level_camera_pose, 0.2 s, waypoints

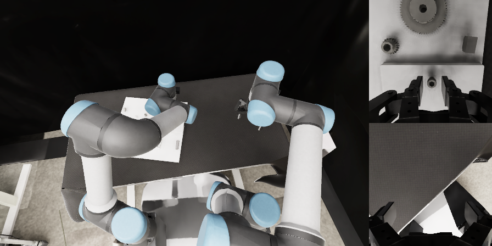R 251 779 469, 1 100 -1, 80 -1 -60, 85. L -96 1033 671, 0 100 0, 99 0 -13, 25. Camera 1085, -2 86 51, 100 2 0
R563695367501600499580499440085 L476758418500600500599500487025

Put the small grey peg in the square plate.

L476760418500600500599500487025
